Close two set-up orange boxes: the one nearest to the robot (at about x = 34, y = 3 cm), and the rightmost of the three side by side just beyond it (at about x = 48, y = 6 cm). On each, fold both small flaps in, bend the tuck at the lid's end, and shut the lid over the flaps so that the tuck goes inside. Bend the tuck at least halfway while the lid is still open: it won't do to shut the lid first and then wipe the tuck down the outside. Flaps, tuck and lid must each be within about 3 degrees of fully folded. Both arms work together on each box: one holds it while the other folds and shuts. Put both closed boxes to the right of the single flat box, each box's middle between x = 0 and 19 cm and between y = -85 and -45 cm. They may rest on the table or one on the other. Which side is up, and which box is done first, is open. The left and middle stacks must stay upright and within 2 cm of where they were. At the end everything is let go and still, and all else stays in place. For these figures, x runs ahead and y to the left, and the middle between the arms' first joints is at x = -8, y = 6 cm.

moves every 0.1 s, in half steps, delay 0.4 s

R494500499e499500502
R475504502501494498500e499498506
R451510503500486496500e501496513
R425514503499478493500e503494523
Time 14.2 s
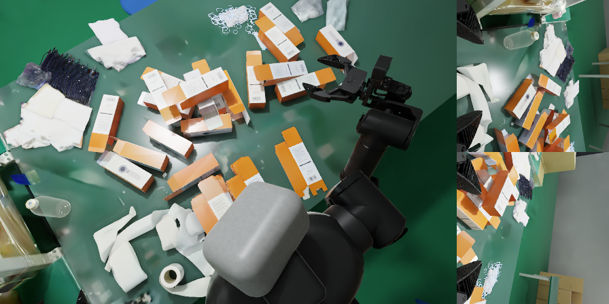C573 R558685376420527553554495584093e589714278 L395691222481559578597500524092e463700151

R403518498500472489500e501494529
R387526491501468487500e500492530
R373536483500462485500e499492532
R365548471501460483500e500490537
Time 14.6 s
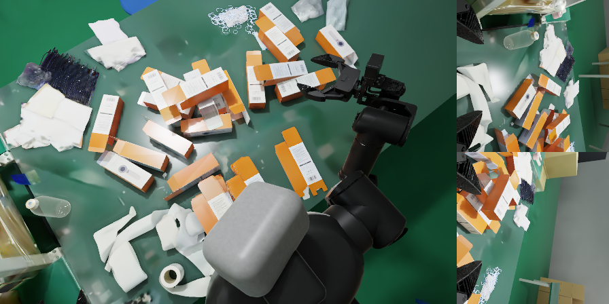C573 R552686376417528548549494587093e590714280 L395691222481559578597500524092e463700151

R362558457500458480500e500488535
R366570441499456478500e500488535
R375580432500456474500e501486538
R388592422498456473500e500486535
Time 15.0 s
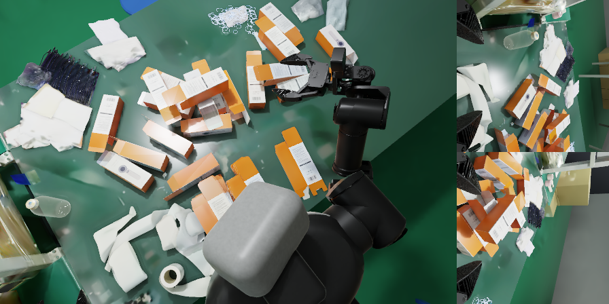C573 R529692374412536529527490596093e590712286 L395691222481559578597500524092e463700151

R403600411499456471500e502486531
R424606409499458471500e504486528
R442608406499462471500e504488526
R462606410498466473500e504488521
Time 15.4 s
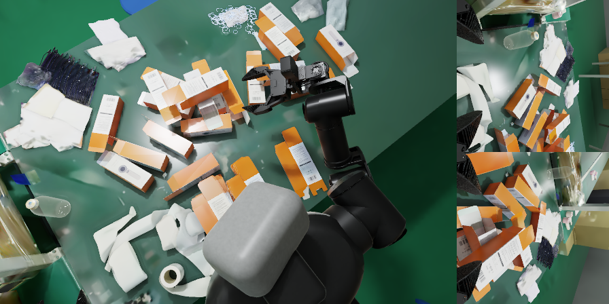C573 R504706362414551503496489599093e590710292 L395691222481559578597500524092e463700151

R479598417499468476500e506490518
R493586430500472478500e505490515
R501572442502478481500e503492512
R504554456500484485500e502494510
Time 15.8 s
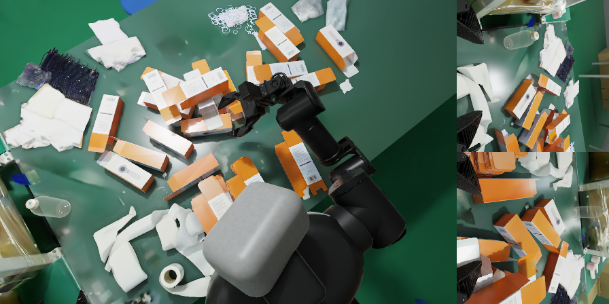C573 R490727345428566480468493594093e591707298 L395691222481559578597500524092e463700151

R502532475499490491500e501496507
R501512492e501498503
hold
hold
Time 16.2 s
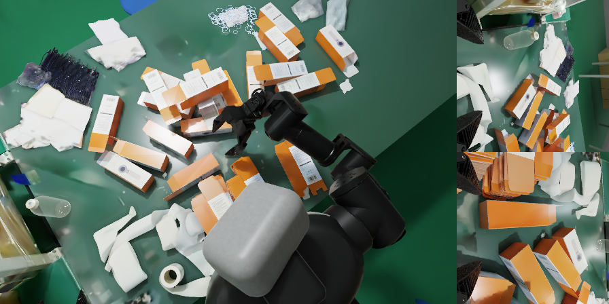C573 R488743331442575469451499587093e592705300 L395691222481559578597500524092e463700151

hold
hold
R495506491500500500476
R487512484500500500476
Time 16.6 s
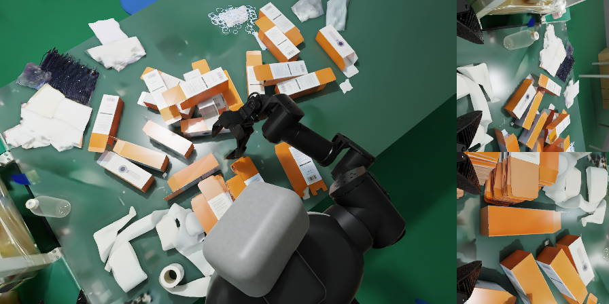C573 R488746329445577467448500586093e591705301 L395691222481559578597500524092e463700151

R482514475500498500480
R485512479500498500491
R485512479
R483512478
R481514472
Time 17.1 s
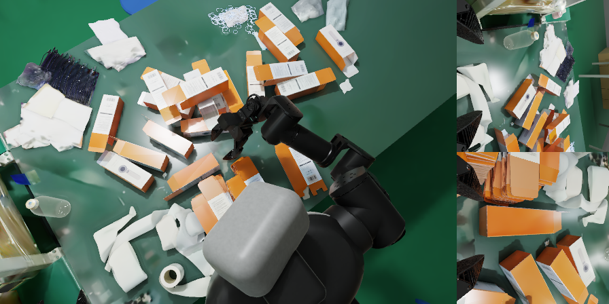C573 R487747328445577467448500586074e591706300 L395691222481559578597500524092e463700151

R486510481
R492518488
R494526493
R495532491
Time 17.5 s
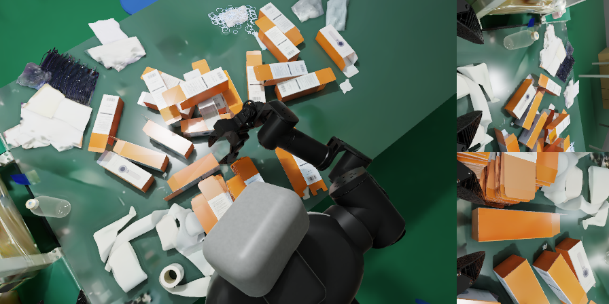C573 R484750324446577467448500585070e590707299 L395691222481559578597500524092e463700151

R494530493
R496526494
R496526494
R496528494
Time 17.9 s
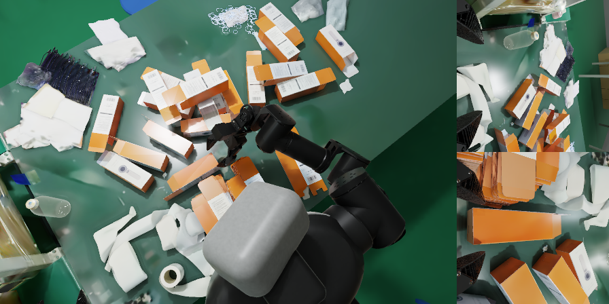C573 R483754322446577467448499585070e589708298 L395691222481559578597500524092e463700151

R494532493
R494532493
R497526492
R498514495497498501477
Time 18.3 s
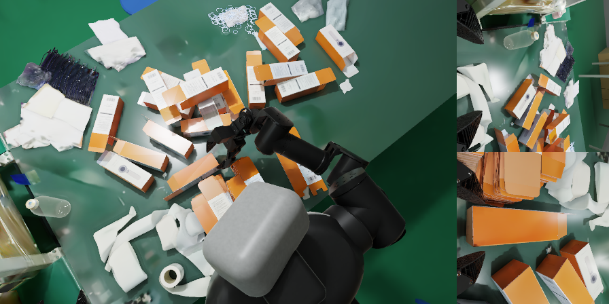C573 R482759322446577467448499585070e588708296 L395691222481559578597500524092e463700151

R498504495497498501477
R496500498500500500481
R496498498500500500486
R496498498500500500486
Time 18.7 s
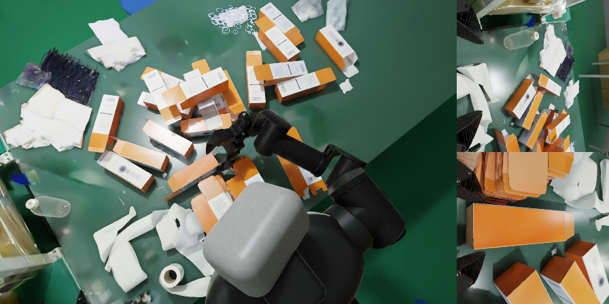C573 R482764321446577467447500585068e588709296 L395691222481559578597500524092e463700151

R496498498499500502486
R495492502
R493484510
R494440508
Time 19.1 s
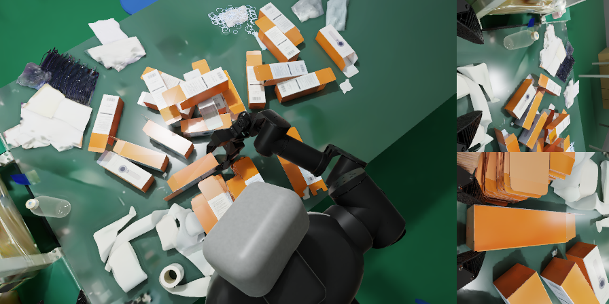C573 R482764321446577466447500585060e587709296 L395691222481559578597500524092e463700151

R496398505
R494384508
R495392511505498504490
R489434517503486512490
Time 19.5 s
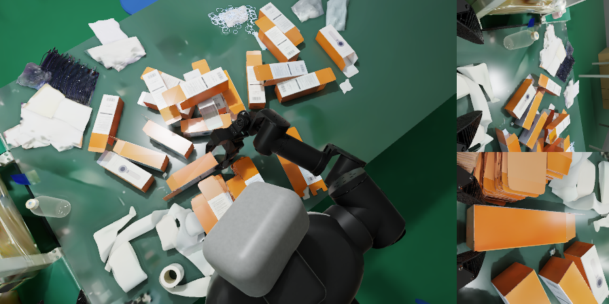C573 R481762321446577465447501585060e587709297 L395691222481559578597500524092e463700151

R483470525505478519490e504482528
R494498524502488512490e508486521
R496500524503486512490
R487502521503478519490
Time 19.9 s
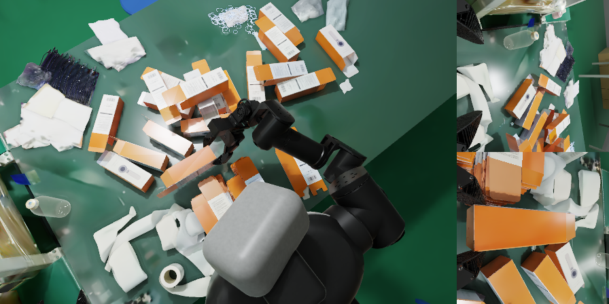C573 R480742322445575464444499583060e586706301 L395691222481559578597500524092e463700151

R492504525501484513490
R490504524500484515490
R484500522503480519490
R489504521501484513490
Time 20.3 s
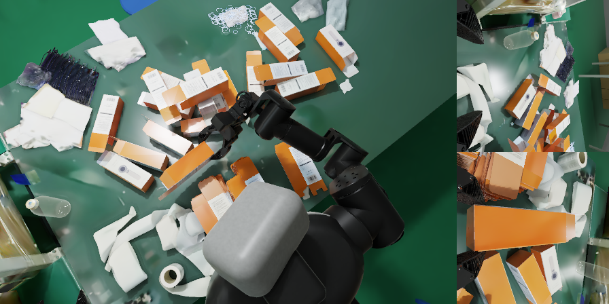C573 R477740325442569458434490574060e586704305 L395691222481559578597500524092e463700151

R486502518501484513490
R486502518502484516490e470482529
R488502519501484513490e470480531
R494504515501488507490
